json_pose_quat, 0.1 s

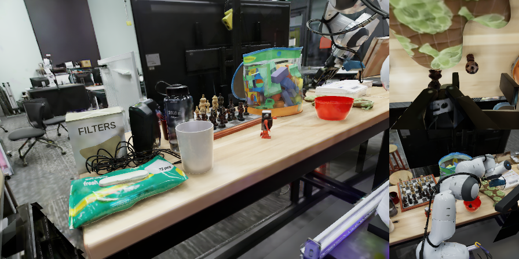R 534 -544 108, 55 3 -83, 3 100 6, 56. Camera -66 584 277, 82 -47 -31, -52 -85 -9
{"arm": {"position": [0.534, -0.544, 0.108], "rotation": [0.289, 0.023, 0.957, 0.023], "gripper": 0.056}}

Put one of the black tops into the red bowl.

{"arm": {"position": [0.558, -0.570, 0.108], "rotation": [0.306, 0.019, 0.951, 0.029], "gripper": 0.055}}
